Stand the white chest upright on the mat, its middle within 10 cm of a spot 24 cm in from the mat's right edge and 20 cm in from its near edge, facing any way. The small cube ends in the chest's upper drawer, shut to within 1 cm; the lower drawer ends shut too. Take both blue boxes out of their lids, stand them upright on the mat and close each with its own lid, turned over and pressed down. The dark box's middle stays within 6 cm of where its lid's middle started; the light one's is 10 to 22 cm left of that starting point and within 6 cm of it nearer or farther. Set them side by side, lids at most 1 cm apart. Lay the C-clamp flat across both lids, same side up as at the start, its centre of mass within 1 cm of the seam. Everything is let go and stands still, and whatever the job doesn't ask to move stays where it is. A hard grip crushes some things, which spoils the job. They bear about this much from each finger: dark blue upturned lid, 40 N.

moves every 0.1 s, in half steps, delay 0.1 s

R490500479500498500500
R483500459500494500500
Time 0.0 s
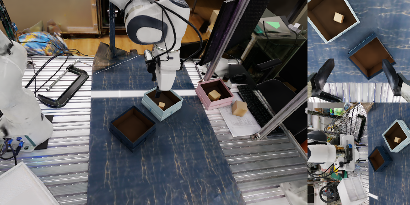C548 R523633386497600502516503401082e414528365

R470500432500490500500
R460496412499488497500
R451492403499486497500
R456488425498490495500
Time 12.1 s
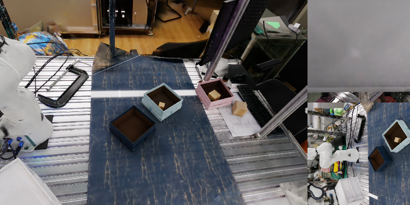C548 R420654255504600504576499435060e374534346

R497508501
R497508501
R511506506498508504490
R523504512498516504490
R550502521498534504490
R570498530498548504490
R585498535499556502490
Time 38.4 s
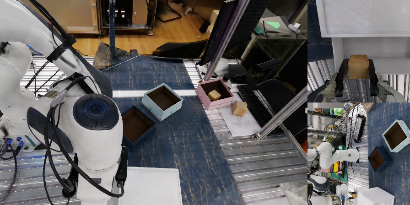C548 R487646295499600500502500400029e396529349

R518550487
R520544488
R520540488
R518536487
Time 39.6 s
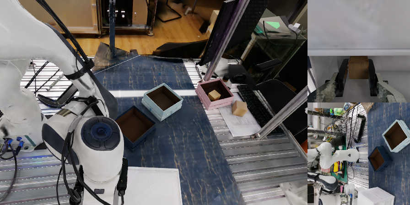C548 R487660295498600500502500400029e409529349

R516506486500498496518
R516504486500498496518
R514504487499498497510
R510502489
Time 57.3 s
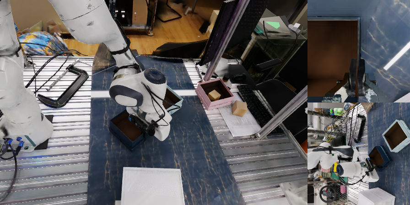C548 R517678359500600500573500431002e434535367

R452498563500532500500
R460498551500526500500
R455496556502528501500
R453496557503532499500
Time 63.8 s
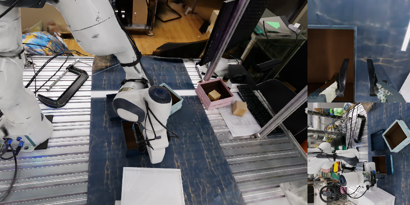C548 R521681343500600499527499404027e442538366

R493498501
R494500499
R494502499
R496502498
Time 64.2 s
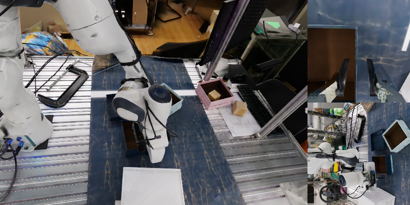C548 R521681343500600500527500404027e441538366

hold
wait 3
R502478501
R502456501
R492428516
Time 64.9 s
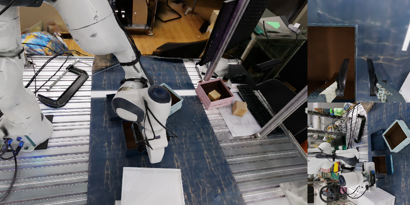C548 R521680343500600500527500404027e440537365

R482408531
R468424558
R455450578
R447476585
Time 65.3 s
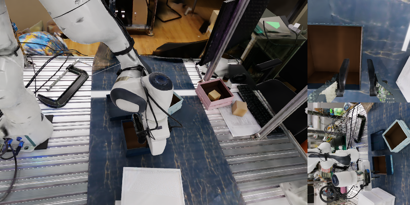C548 R519669347500600501528501404027e431533363

R444494586
R447502585
R452502583
R469500560
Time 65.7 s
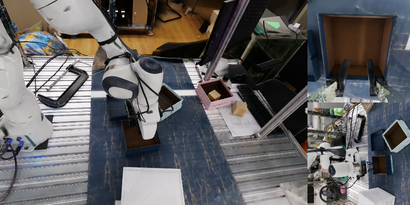C548 R511668361499600502528502404027e422530362

R470498561
R470498566497502496500
R465500576
R473500560
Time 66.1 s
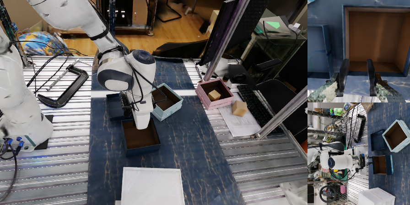C548 R505668370498600502528502404027e418529362

R473510560496500495500
R474518559496502495500
R477522553496502495500
R481532546496502495500
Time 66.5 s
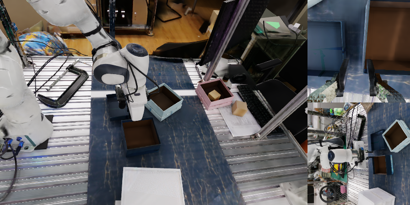C548 R500670380498600502529503404027e417529363

R488538536495502497500
R495542527495504497500
R500544522495504497500
R505542521496504498500
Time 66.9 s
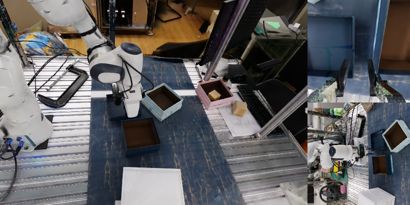C548 R496673385499600502530502405027e417529365

R506540519
R507536517
R507534517
R507534517
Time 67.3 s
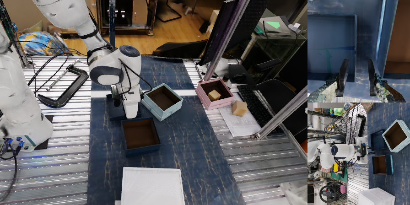C548 R495677386499600501530501405027e420530367

R506534519
R507528517
R509524514
R510518512
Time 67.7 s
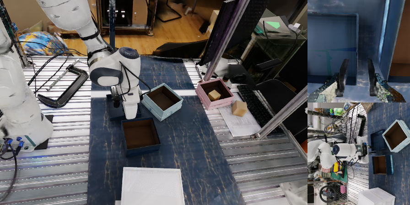C548 R495679387499600501529501404027e423530369

R510516512
R510514512
R510514512
R508514511
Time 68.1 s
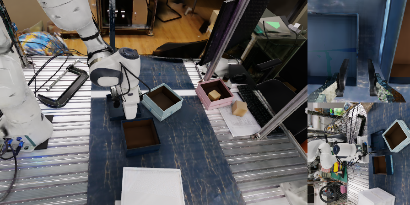C548 R495680387500600501529501404027e423531369

R509510509
R509506505
R510502503
R506498501
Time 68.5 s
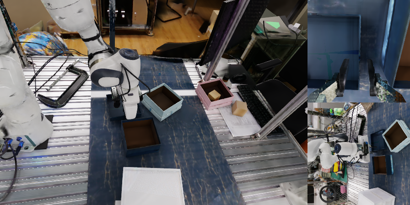C548 R495682388500600500529500404027e425531371

hold
hold
R496498498
R496498498
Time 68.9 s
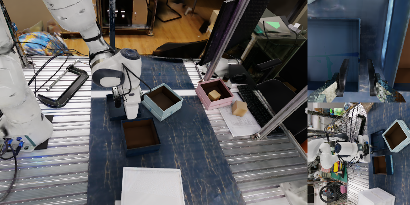C548 R496682388500600500528500404027e426532371

R496498498
R496498498
R496498498
R496498498
R496498498
R496498498
R496498498
R496498498
R496498498
R496498498
R498496499
R498506499
R498516499
R498532499
R500546500
R503550499
R506550497
